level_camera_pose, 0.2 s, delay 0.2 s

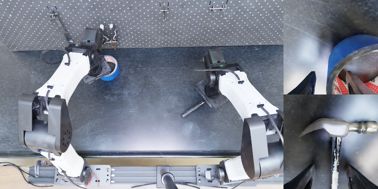R 196 859 221, 0 100 -1, 55 -1 -84, 42. L -216 842 315, -9 99 13, 88 1 48, 41. Camera 872, -5 96 26, 100 6 0
R549715305500600499555499416042 L446710329491599513588501548041

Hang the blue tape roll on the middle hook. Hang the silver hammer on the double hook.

R549715305500600498554498416000 L446710329492599513588501548000
